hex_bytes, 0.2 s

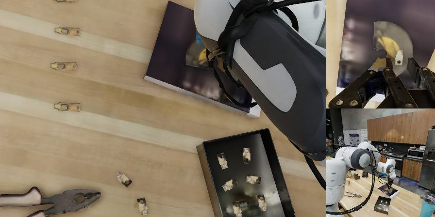R 286 650 323, 1 100 2, 5 -2 100, 29. Camera 695, 25 92 29, 96 -26 0

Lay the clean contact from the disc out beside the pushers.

804804801800800800A9A
